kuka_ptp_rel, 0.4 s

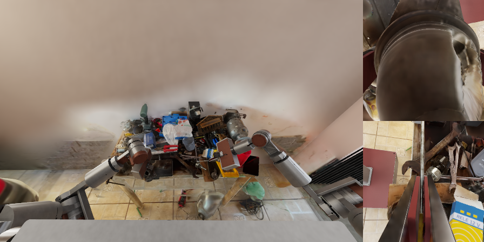R joints 135 -61 -128 -88 73 82 -60, 451 -177 196, 12 58 -81, 98 5 18, 2. L joints -108 -84 144 -101 -18 107 44, 417 228 110, 0 0 -100, -98 20 0, 81. Torso joints 364. Base. Camera 61 0 881, 73 1 -68, 1 -100 -1

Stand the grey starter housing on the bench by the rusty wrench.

R: GRIP(0.0)
L: PTP_REL {A1 -0.23, A2 0.07, A3 -0.02, A4 -0.57, A5 -0.15, A6 1.02, A7 -0.13}
L: GRIP(40.7)
